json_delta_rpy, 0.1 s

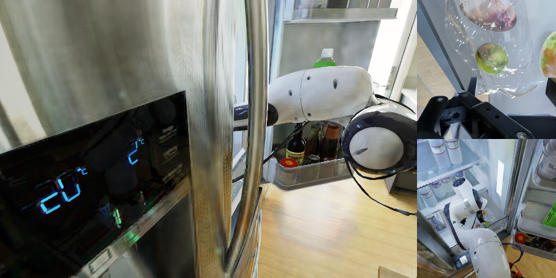R 731 -163 129, -9 -26 -96, 99 -15 -5, 81. Camera 321 450 581, 52 -74 -42, -82 -57 -3

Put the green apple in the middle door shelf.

{"arm": {"position": {"x": -0.2, "y": -0.3, "z": -2.0}, "rotation": {"roll": 0.1, "pitch": -0.1, "yaw": -0.9}}}
